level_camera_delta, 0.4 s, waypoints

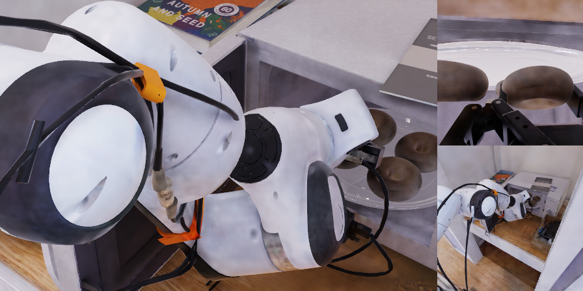R 186 559 813, 45 50 74, -86 0 52, 65. Camera 641, 0 57 82, 100 0 0

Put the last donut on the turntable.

R486502482494501504460
